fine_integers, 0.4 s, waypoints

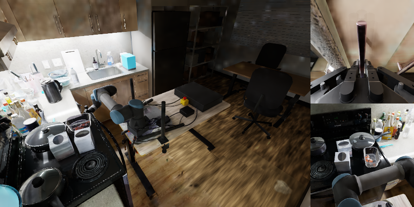R 267 -641 -137, 88 48 0, 0 0 -100, 12. Camera 568 789 885, -58 -58 -56, -71 71 0
26724,-64078,-13676,-14065,8255,-8335,1198

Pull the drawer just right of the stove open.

23841,-63650,-13678,-14054,8251,-8320,0
